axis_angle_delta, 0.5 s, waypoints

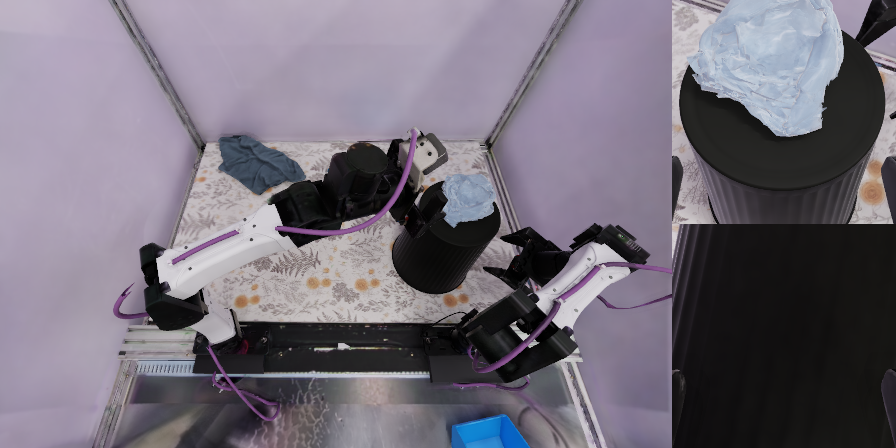R 170 -371 199, 38 22 -90, -79 58 -19, 89. L 200 -150 411, 39 -90 -21, -92 -40 0, 89. Camera -121 12 859, 50 2 -87, 1 -100 -2

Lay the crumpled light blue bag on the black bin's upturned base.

right position: 0.0 0.0 0.0
left position: 0.0 -0.1 -1.7; rotation: 0.94 0.34 0.00 3.5; gripper: 8.8
